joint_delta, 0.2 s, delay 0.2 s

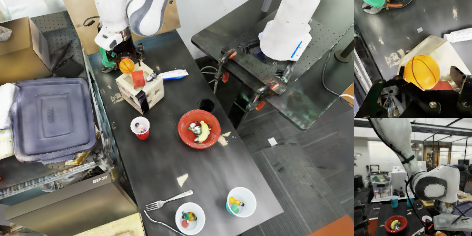R joints -55 43 16 -111 -22 149 -79, 473 -367 171, -1 2 -100, -81 58 2, 82. Camera 766 242 945, -31 -34 -89, -74 68 0

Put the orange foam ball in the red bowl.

R510518492520489509511460
